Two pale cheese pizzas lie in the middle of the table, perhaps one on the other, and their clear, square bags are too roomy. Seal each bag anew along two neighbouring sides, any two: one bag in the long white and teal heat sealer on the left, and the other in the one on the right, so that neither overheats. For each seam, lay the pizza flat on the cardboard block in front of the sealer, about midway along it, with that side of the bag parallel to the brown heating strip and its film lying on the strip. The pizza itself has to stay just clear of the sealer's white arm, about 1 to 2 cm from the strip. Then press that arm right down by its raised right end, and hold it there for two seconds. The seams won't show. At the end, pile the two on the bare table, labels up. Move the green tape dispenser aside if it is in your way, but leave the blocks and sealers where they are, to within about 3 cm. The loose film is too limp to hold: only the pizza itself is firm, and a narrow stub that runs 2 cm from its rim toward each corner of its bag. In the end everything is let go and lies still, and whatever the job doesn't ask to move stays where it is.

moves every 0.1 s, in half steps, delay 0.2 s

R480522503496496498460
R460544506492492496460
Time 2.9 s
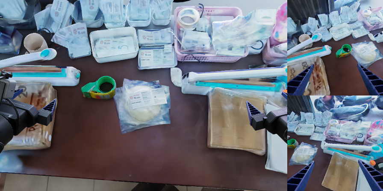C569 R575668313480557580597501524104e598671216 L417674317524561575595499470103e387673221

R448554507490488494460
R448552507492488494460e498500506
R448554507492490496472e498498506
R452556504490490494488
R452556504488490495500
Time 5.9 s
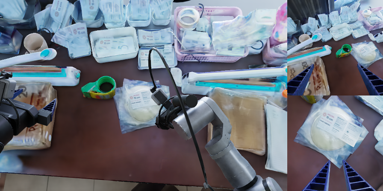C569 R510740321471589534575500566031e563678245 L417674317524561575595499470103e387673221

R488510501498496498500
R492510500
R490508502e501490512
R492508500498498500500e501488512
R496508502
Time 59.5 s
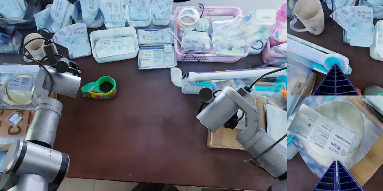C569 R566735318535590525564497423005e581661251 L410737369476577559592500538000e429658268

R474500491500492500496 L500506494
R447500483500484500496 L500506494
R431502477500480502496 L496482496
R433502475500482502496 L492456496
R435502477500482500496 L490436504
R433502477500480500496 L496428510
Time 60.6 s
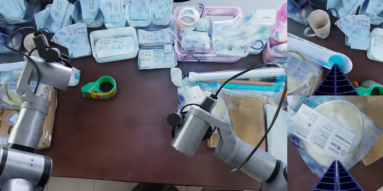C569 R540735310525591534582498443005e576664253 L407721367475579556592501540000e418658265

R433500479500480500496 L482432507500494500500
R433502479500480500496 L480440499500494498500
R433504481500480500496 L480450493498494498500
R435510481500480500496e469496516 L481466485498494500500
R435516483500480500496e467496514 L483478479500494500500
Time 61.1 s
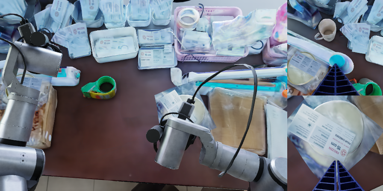C569 R523735305519591538591499458005e569665255 L402708367472581552589501545000e415652267

R439524485500480500496 L481490475500494500530
R441528483500482500496 L479492475500494500530
R443532483500482500496 L481494475500494500522
R441532485500482500496 L481498473498494500505
R443532487500482500496 L485504475498494498500
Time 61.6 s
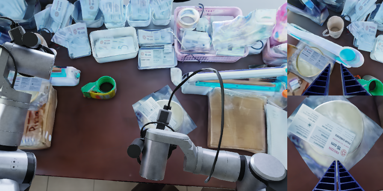C569 R507740300511591541597499474005e560666257 L398706360470582548587503550027e410654264

R441532487500482500496 L485506477500494498500
R443534487500482500496 L485510477498492500500
R443534487500482500496 L485512477498492500500
R453540488500486498496 L487514479498494500500
R462548492500490498496 L485516479498494500500
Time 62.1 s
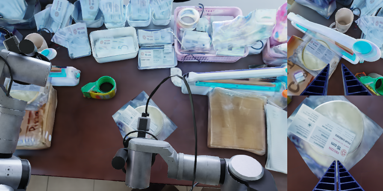C569 R491748297504591542600500491005e550669256 L394709352468584543584504555030e406657261

R482546495 L485514481500492500500
R498542496 L485514479500492500500
R502524498500500500526 L482524469498490500500
R502508498500498500526 L478532461496488500500
R500502498500498500519e500492508 L476538457494488500500
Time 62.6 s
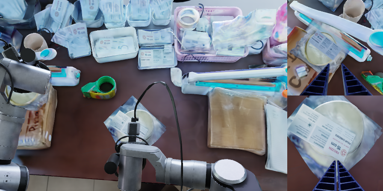C569 R485758295502591542600500496008e543672254 L392716345466586538580505560030e404661257

Re498490508 L476534461496488500500
L485518479498492500500
R502482500 L491508488
R502466498 L494504492500496500500
R496462500 L492506490
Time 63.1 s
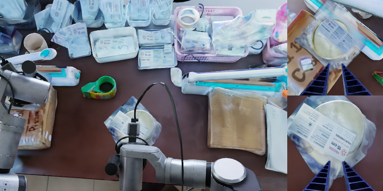C569 R485758295501591542600500497029e544671255 L387725336464588530574508566030e402665253

R496468500 L492504494500496500500
R498476500 L494502496
R498480500 L496500498
R498484500 L496498498502498500500
R500486500 L496496502
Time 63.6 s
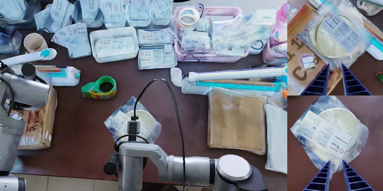C569 R485751295501591542600500497029e545669257 L386728333463589528573509568030e402666252

R500488500 L496496502
R498488500e499482514 L496498500502498500500
R498488500e499480514 L496496502
R500490502 L498494504
R502496500 L498494504
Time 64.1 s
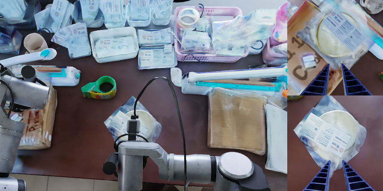C569 R485747295501591542600500497029e546667258 L385729332463589527572509569030e401667251

L498492506
L498492506
L498492506
L498494504
L498496504
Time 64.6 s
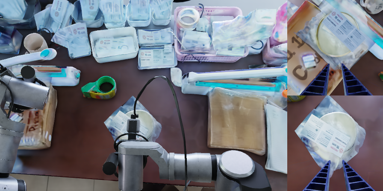C569 R485746295501591542600500497029e546666259 L385729332463589527572509569030e401667250

hold
hold
R524482499 L498516502
R548466498 L500532502500498500500
R558456499 L504544498
R532472498 L504530498
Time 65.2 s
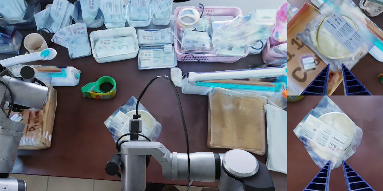C569 R489744295502591542600499497029e549664259 L385730333463588528571508570030e401667251

R532472498 L502524498
R548464498 L502528500
R560456501 L504534498
R534470498 L504522498
R534472498 L504510498498500500470
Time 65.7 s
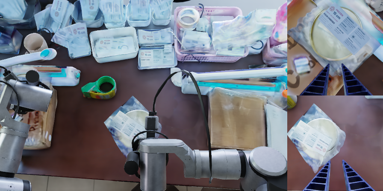C569 R501735295502591542600500497029e563660260 L385738333463589528571508570030e404669251

R548464498 L502504498498500500470
R560456499 L504502500500500500483
R534472496 L504504498500502500495
R534474498 L504504498500502500495
R548466498
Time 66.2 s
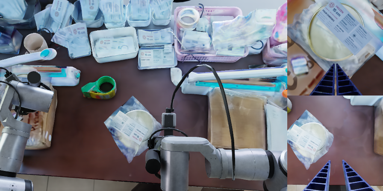C569 R513727295502590543600500497029e575654259 L385739333463589527571508570005e405669251

R556460501
R534472498
R550462498 L501476488
R576444496 L501452476
R554460503 L493458488
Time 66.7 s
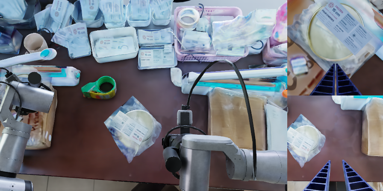C569 R524719294501591542600500497029e585647256 L386739332463589527571508570005e404669250

R512488501 L496480500
R498502496 L498496500
L498494502
L496494502
L496494502
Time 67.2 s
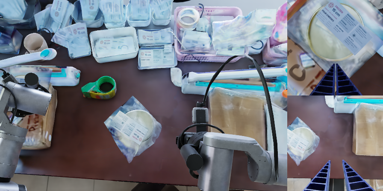C569 R533713294501590543600500497029e593641251 L386734329463589527572509569005e401669248

L496496502
hold
hold
L526498491500506500496
L553498481500512500496
L567502477500516498496
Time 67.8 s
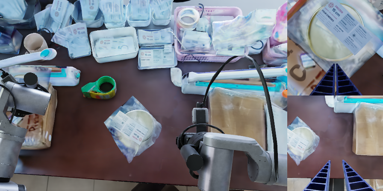C569 R533713294501591542600500497029e593641251 L386733329463589528572508569005e401669247

L569504477500516498496
L569502475500514498496
L571502474498516498496
L567502477498516498496
L567502477500516498496
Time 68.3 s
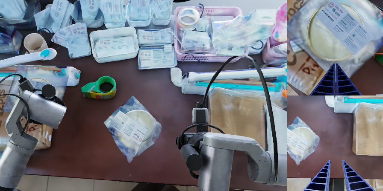C569 R533713294501591542600500497029e593641251 L402733323468589532579507560005e401674243

L569502475500516498496
L569502475500516498496e500504496
L569502477500516498496e500500498
L565502477500518500496
L569500479500516500496
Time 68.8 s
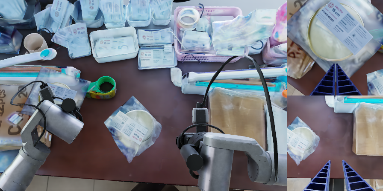C569 R533713294501591542600500497029e593641251 L418733318474590536587506549005e402676241

L569502477500516498496
L569500477500516498496
L567502477500516498496e508498510
L571502476500516498496e509496514
L567498481500518498496
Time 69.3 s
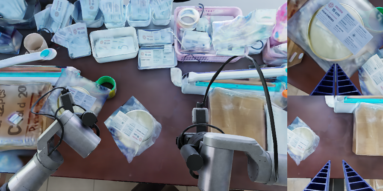C569 R533713294501591542600500497029e593641251 L435733312480590539593505537005e405678241

L569500479500518498496
L569500479500516498496
L571500476500516498496
L571500478500516498496e519494521
L569502479500518498496e519492523
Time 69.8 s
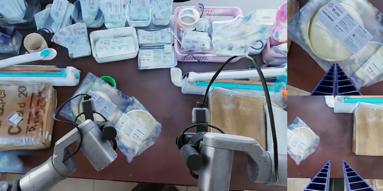C569 R533713294501591542600500497029e593641251 L452733307487590541597503524005e409679243

L567500483500518500496
L569510481500516498496
L567518481500516498496
L559532481500516498496e522502509
L559540483500514498496e522502509
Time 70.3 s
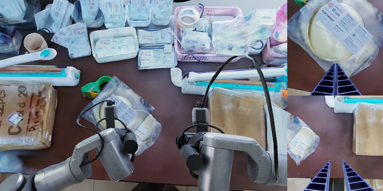C569 R533713294501591542600500497029e593641251 L468734302494591542599501511005e416680247

L551546483500512500496
L549550484500512500496
L539556486500510500496
L531562488500508500496
L516554491
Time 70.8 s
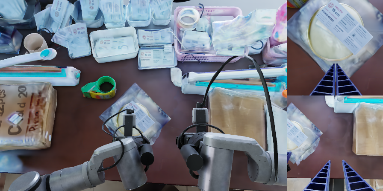C569 R533713294501591542600500497029e593641251 L482744298500590543600500500005e422682247

L506544494
L500524498500502500526
L502508496498502500526
L502502498500500500519
hold
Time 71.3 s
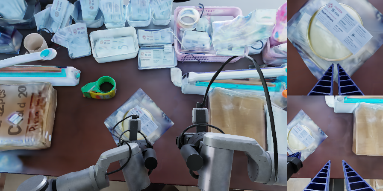C569 R533713294501591542600500497029e593641251 L485754297502590543600500497019e424684245

hold
L502502496
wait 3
L500452500
L500404500
L504374510
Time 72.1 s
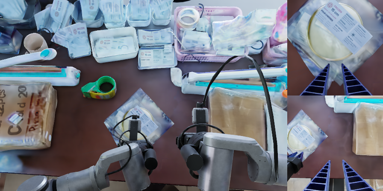C569 R533713294501591542600500497029e593641251 L484752295501591542600501497030e424683246

L504376506
L502424508
L502474508
hold
hold
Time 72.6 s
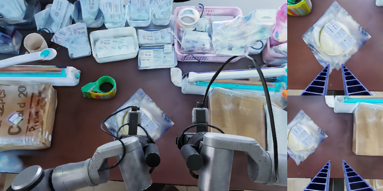C569 R533713294501591542600500497029e593641251 L485730297502590543600499497030e424679251

hold
hold
hold
hold
hold
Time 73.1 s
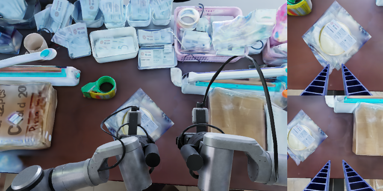C569 R533713294501591542600500497029e593641251 L485730297502590543600500497030e424679251

hold
hold
hold
hold
hold
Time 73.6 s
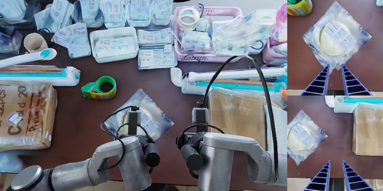C569 R533713294501591542600500497029e593641251 L485730297502590543600500497030e424679251

hold
hold
hold
hold
hold
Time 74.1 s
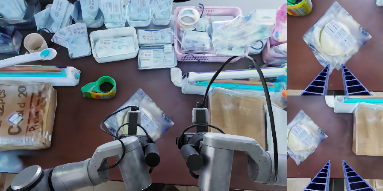C569 R533713294501591542600500497029e593641251 L485730297502590543600500497030e424679251

done
